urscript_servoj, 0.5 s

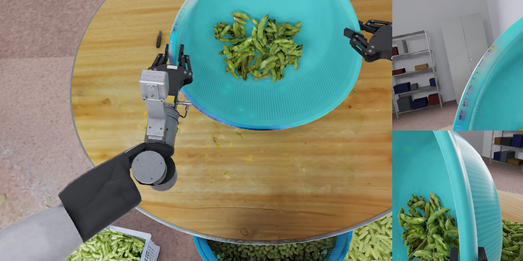R joints 72 42 -86 -55 80 -11 34, 685 -138 280, 65 76 -9, 76 -65 0, 18. L joints -64 48 89 -92 -60 -14 46, 652 214 283, 100 -4 8, -2 -98 -17, 22. Camera 152 9 857, 47 21 -86, 10 -98 -19
servoj([1.2575, 0.7316, -1.4975, -0.9613, 1.3986, -0.1955, 0.5987]) # right
rq_move(191) # right
servoj([-1.1099, 0.8392, 1.5484, -1.5975, -1.0446, -0.2485, 0.8081]) # left
rq_move(176) # left

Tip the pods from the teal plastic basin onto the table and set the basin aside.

servoj([1.1332, 0.5804, -1.4453, -0.6870, 1.3463, -0.6807, 0.6854]) # right
rq_move(255) # right
servoj([-0.9688, 0.6464, 1.5329, -1.2441, -0.6398, -0.6173, 0.9437]) # left
rq_move(255) # left
